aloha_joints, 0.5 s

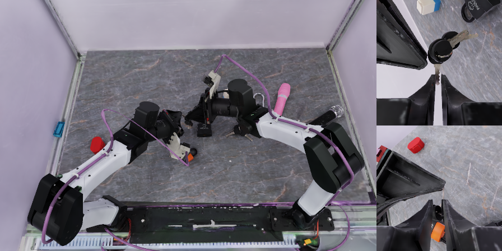R joints 36 97 58 20 -36 16, 316 56 175, 28 93 -25, 81 -37 -45, 14. L joints -29 71 40 -5 21 106, 315 92 159, 47 -69 -55, -30 46 -84, 6. Camera -160 37 979, 47 3 -88, 0 -100 -3
[-0.511, 1.237, 0.702, -0.090, 0.372, 1.852, 0.06, 0.623, 1.700, 1.021, 0.352, -0.620, 0.285, 0.16]

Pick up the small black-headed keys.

[-0.512, 1.238, 0.702, -0.092, 0.367, 1.850, 0.00, 0.620, 1.706, 0.980, 0.390, -0.613, 0.284, 0.15]
